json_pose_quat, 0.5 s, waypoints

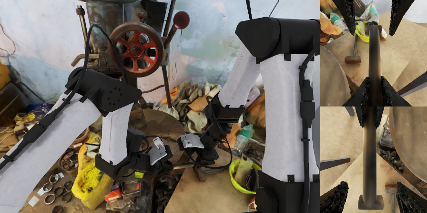R 274 -195 71, -5 37 -93, 100 9 -1, 62. L 261 -106 55, 7 -89 -46, -99 -10 4, 16. Camera -80 -4 623, 77 -12 -63, -11 -99 6
{"right": {"position": [0.274, -0.195, 0.071], "rotation": [0.144, -0.663, -0.725, -0.122], "gripper": 0.062}, "left": {"position": [0.261, -0.106, 0.055], "rotation": [0.361, 0.639, -0.567, 0.374], "gripper": 0.016}}

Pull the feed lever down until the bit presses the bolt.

{"right": {"position": [0.260, -0.226, 0.117], "rotation": [0.201, -0.690, -0.687, -0.109], "gripper": 0.064}, "left": {"position": [0.265, -0.107, 0.075], "rotation": [0.369, 0.616, -0.575, 0.392], "gripper": 0.000}}
